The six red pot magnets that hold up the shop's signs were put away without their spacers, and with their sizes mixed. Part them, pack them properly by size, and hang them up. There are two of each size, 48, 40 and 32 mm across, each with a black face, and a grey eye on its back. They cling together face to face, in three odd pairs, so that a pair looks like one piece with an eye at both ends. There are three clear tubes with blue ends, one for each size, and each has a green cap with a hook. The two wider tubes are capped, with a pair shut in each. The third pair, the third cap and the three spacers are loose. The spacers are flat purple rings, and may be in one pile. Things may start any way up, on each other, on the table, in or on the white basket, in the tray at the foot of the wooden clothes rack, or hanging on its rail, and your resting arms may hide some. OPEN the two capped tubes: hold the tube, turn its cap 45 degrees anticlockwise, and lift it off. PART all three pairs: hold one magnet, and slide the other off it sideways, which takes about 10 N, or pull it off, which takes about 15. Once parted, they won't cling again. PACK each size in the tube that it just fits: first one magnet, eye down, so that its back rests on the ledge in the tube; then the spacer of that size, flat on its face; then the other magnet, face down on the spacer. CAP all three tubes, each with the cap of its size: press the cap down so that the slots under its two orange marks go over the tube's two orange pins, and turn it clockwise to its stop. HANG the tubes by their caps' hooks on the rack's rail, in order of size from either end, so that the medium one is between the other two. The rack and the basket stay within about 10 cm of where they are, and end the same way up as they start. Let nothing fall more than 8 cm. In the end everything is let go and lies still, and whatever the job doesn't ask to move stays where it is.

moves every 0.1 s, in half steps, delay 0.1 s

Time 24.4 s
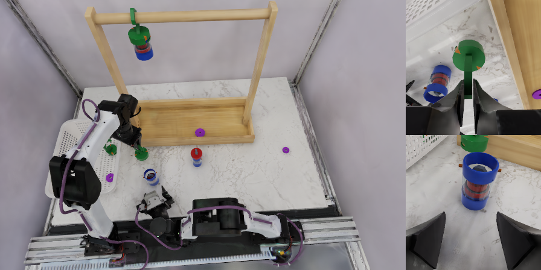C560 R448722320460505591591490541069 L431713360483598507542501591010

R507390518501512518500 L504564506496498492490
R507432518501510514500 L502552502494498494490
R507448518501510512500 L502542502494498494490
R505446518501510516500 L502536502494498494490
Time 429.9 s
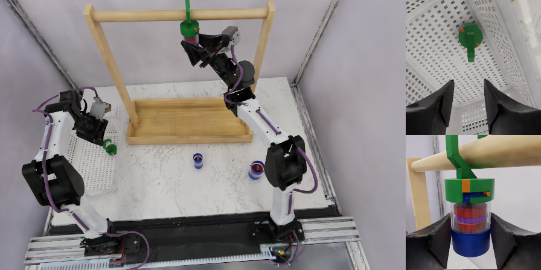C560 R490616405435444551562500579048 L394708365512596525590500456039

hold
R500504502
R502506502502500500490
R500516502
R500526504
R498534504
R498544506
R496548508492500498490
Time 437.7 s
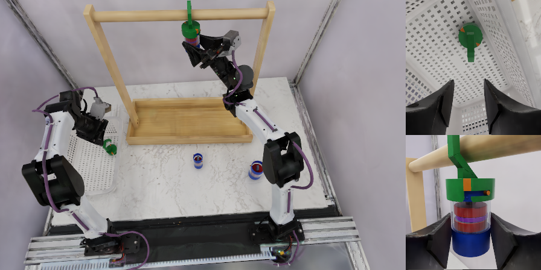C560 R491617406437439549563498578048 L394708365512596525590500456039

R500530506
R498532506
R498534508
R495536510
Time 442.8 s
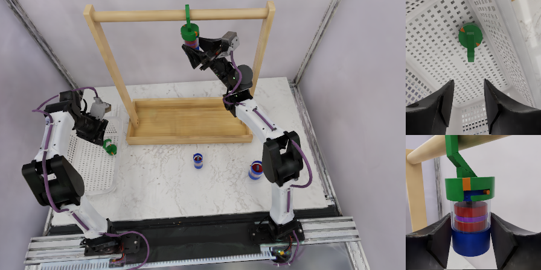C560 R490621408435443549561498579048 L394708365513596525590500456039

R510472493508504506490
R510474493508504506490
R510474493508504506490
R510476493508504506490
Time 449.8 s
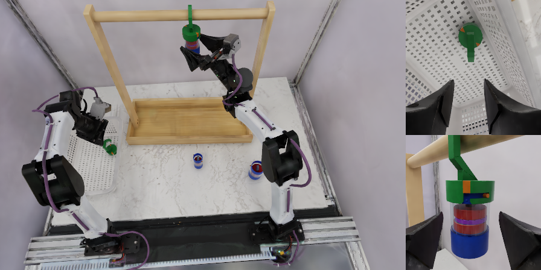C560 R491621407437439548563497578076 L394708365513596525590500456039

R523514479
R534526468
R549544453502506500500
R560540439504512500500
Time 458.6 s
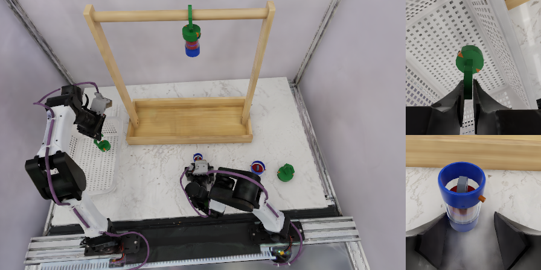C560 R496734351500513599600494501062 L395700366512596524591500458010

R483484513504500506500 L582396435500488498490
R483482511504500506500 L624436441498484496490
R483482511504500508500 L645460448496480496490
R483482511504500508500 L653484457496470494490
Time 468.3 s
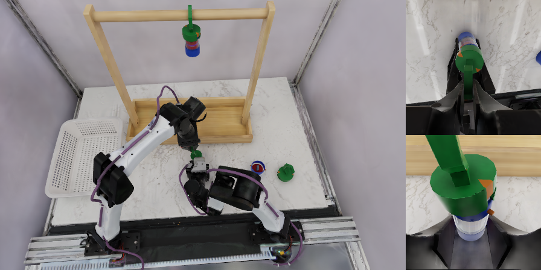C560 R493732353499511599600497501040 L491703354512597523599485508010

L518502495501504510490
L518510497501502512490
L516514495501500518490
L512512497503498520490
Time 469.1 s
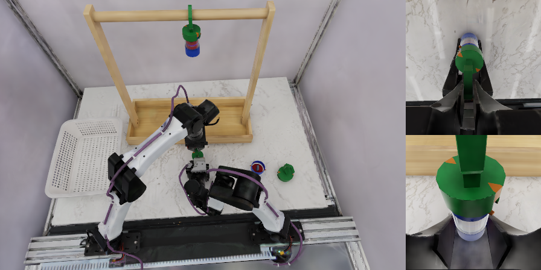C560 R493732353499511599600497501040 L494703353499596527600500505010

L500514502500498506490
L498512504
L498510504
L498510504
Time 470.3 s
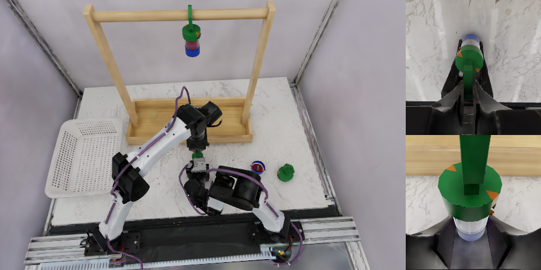C560 R493732353499511599600497501040 L494705353496596527600502505010

hold
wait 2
L498504502
L498510502
L496514502
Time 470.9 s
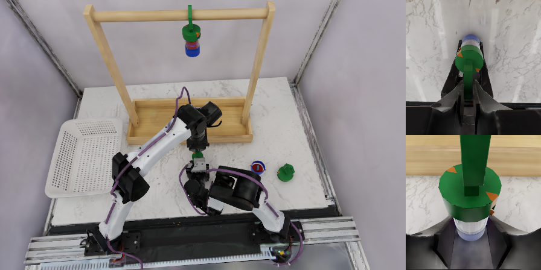C560 R493732353499511599600497501040 L494706353496596527600503506010

L496512502
L496508502
L496506502
L496506502
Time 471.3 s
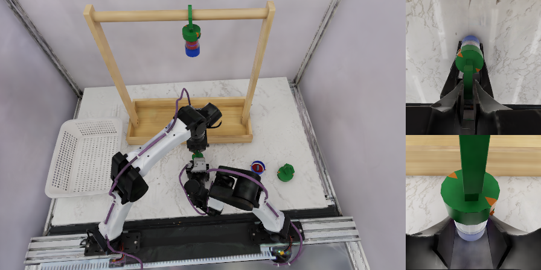C560 R493732353499511599600497501040 L494707353496596527600502506010

L498506502
L498506502
L498506502
L498506502
L498506500
L498506500
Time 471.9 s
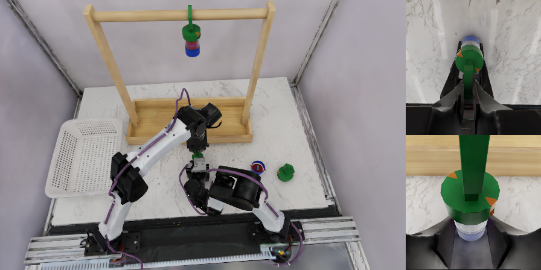C560 R493732353499511599600497501040 L494707353496596527600502506010

L500506500
L500506500
L500506500
L498506500
L500506500498508502490
L502504502500514500490
L504502500500530500490
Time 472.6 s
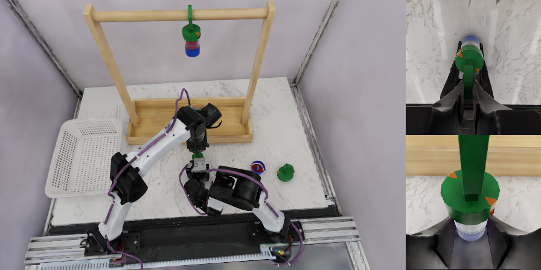C560 R493732353499511599600497501040 L494707353497596527600502505010

L506502500500542500490
L506502498500556500490
L506500498500564500490
L504500496500570500490
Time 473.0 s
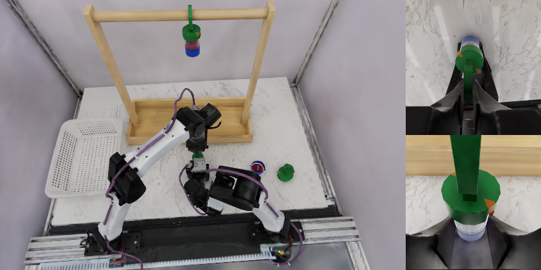C560 R493732353499511599600497501040 L495707352503596528599502485010

L504500496498572500490
L504500496498574500490
L502500496496576500490
L500502496496574500490
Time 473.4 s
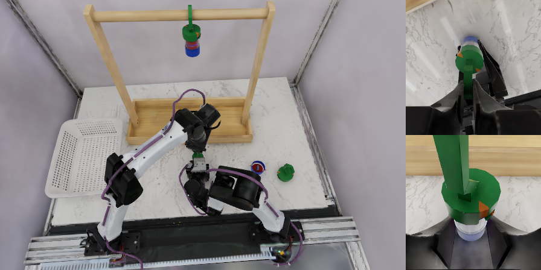C560 R493732353499511599600497501040 L495707352510596527589503455010

L500502494496572498490
L498502494496564498490
L498502496496558500490
L496502496494542500490
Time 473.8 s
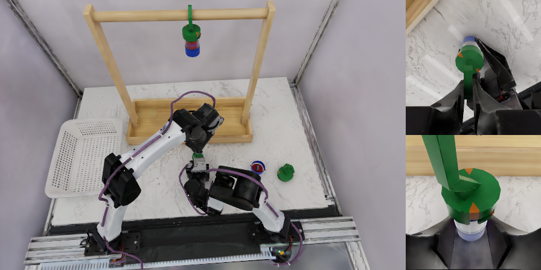C560 R493732353499511599600497501040 L496707352518596522573502432010

L496500498494532500490
L496502496496526500490
L496502496496524500490
L498502496496522502490
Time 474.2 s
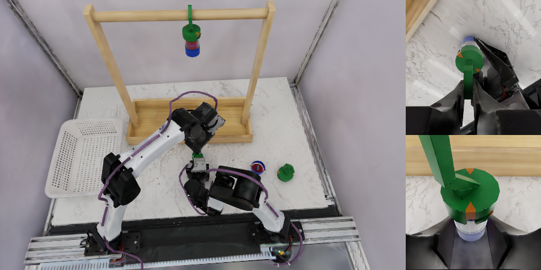C560 R493732353499511599600498501040 L495707352520596521570501428010

L498502496496520502490
L498502496496518502490
L498502496498516502490
L498502496498516502490
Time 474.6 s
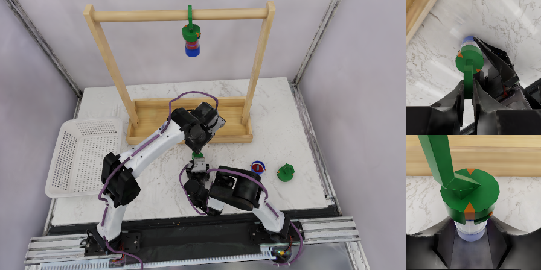C560 R493732353499511599600498501040 L495707352521596520568501426010

L498502496498514502490
L498502496498512502490
L498502496498510502490
L498502496498510502490
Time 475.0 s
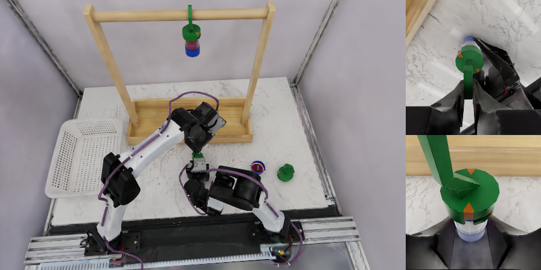C560 R493732353499511599600498501040 L495707352521596519566501425010

L498502496498508502490
L498502496498508502490
R500500500500500498522 L498502496498506502490
R500500500500500500522 L498502496498506502490
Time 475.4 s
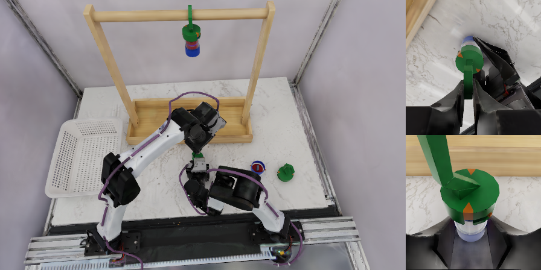C560 R493732353499511599600498501040 L496707352521596519565501424010

R500500502500500500522 L496502498
L498500498
R496498502502500506500 L498500498498494500490
R496496502502500506500 L498500498498492500490
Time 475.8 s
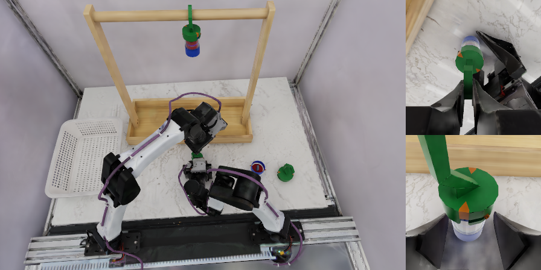C560 R494733353499512599600494502061 L495707351522596517560501420010

R496496502502500506500 L498500500498490500490
R496496502502500506500 L498500500498490500490
R496496502502500506500 L498500500498490500490
R499496476502502504500 L498500500498490500490
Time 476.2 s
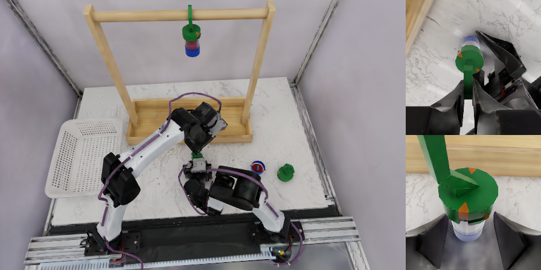C560 R494732353499511599600495502061 L495707351522596517559501419010

R503498452500504502500 L498500500498488500490
R502496434500502502500 L498500500498488500490
R495490422500498502500 L498500500498488500490
R497484446 L496492496496488500490
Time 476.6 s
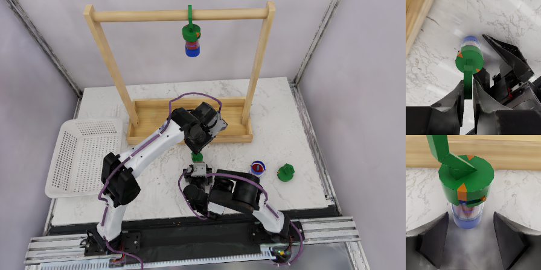C560 R493733346498511599600495502061 L495707351522596517559501419010

R502484472 L495486490496488502490
R508492492 L493464490494486502490
R510498497 L492442492494484500490
R508498496 L490418499493476488490
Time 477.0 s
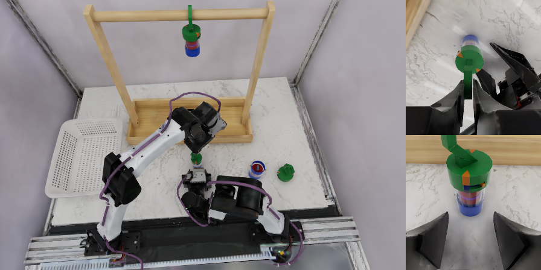C560 R493731343498510599600497502061 L494706350517597514562501422010

R508498496 L489394509496468472490
R506496496 L471382520493452453490
R502496498 L459380524489440441490
R500496498 L443372519486430431490
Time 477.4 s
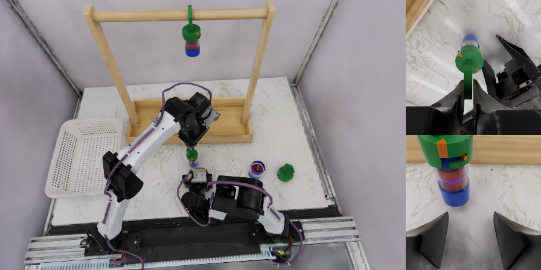C560 R494731342499511599600496501061 L487700355521597512576492436010

L435356510488426423490
R494488502502494498500 L438348500493426415490
R490478503504490496500 L442348497497428414490
R482452507511476491500 L452362491499436418490
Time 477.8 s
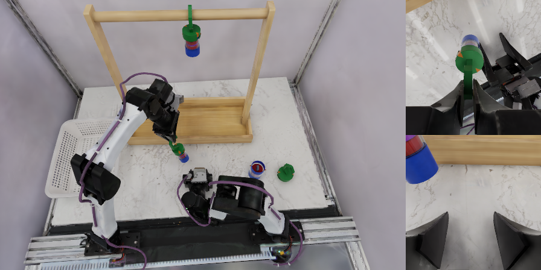C560 R494731342500510599600495501061 L468689357537592514591467475010

R471432510515464487500 L461374490502444424490
R461404514521448479500 L481394491508460436490
R453380515527436476500 L494408492511474449490
R451368517532428474500 L516418495516490461490
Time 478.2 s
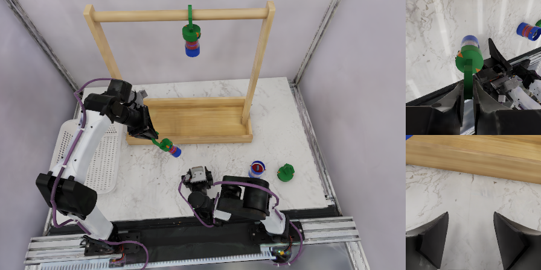C560 R492722343482506598597485518061 L456681355549584523586449505010

R451368517536422472500 L530426498520498467490
R449388513536420470500 L536432498520502471490
R446414507536418466500 L534432498522504473490
R446446501534420462500 L532430498521504475490
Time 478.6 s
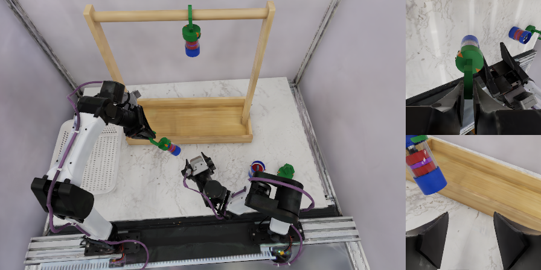C560 R489701347455495589587474542061 L456681355551583523584446508010

R446466497534420462500 L532428498523504475490
R452478495530430466500 L528434498521506477490
R460480496528436472500 L524448497517506483490
R468478494523452481500 L520470499509506488490
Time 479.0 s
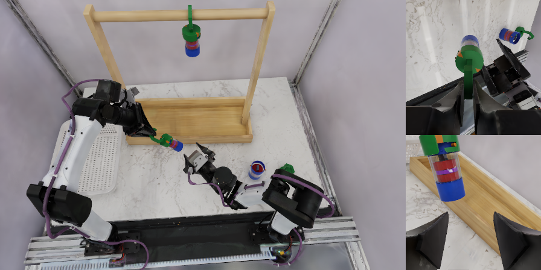C560 R486697350431495572567457561061 L458673355557576531579439502010

R476472499519464489500 L514492503502504494490
R478472497516476495500 L508502504
R480472497514482499500 L504504506
R482470499512488503500 L500506506
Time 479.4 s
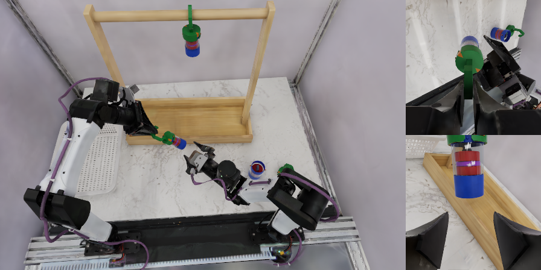C560 R485698349423497564557452567061 L460671355561573531577436500010

R484470501512490505500 L500506504
R486468505512492505500 L500506504
R486468505512492505500 L500506504
R488468505512494507500 L500506504
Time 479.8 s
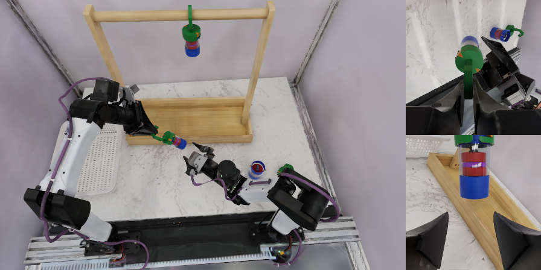C560 R485698349421497562554450568061 L460671355561573531577436500010

R490472505510496507500 L498504504
R492480504506498504500 L498502504
R496490504
hold
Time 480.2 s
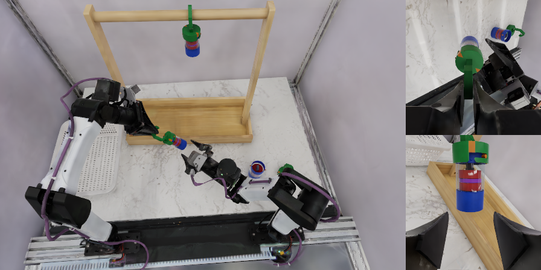C560 R483694349420493560554449567061 L460672355560574530577437501010

R502504502
R502506502
R502506500
R502506500
R502506500
R502506500
R502506500
R500506500
R500506500
R490504501
R482504505496498500500
R461498516496496502500
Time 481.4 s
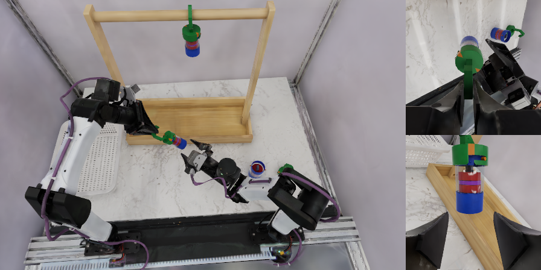C560 R483694350420493560554449567061 L460672356560574530577437500010

R448488525496496504500
R442486527494494504500
R449490523494494504500
R463498514492496502500
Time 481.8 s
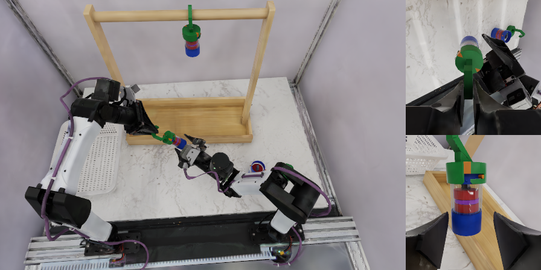C560 R476690355420490559556450566061 L460672356560574530578437500010

R474504506492496502500
R482508499492496500500
R486508495494496500500
R488508495494496500500
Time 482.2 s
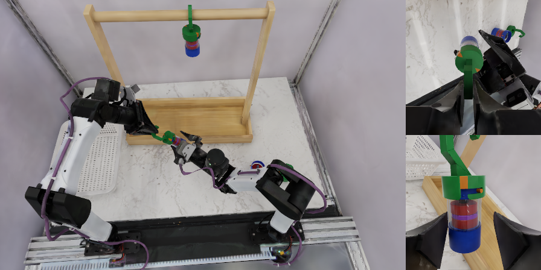C560 R474690357420490559556451567061 L460672356560574530578437500010

R490508493494496500500
R490506493496496500500
R490506493496496500500
R490504493
R492504494
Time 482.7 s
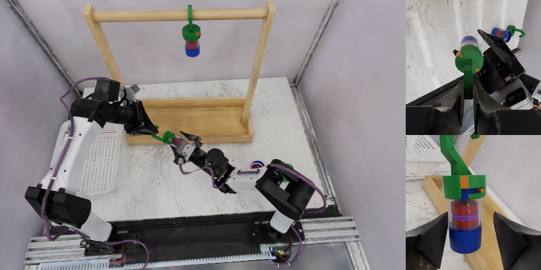C560 R473690357420491559555452568061 L460672356560574530578437500010

R494502494
R494502496
R496500496
hold
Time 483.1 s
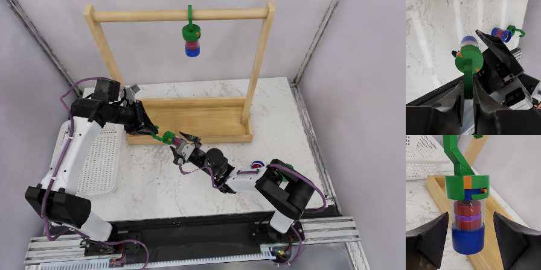C560 R472691356419492558555452569061 L460672355560574530578437500010

hold
hold
R500498500500500500460
R502498500500500500460
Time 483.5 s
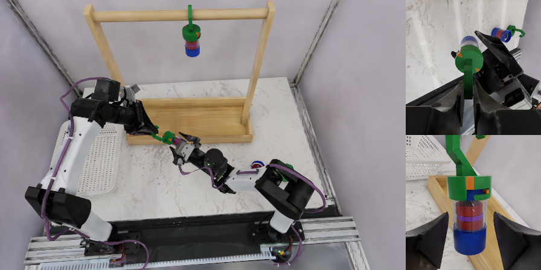C560 R472691356419492558554452569051 L460672355560574530578437500010

R500498500500500500460
R502498502500500500461
R502498502500502500461
R502498502500502500461
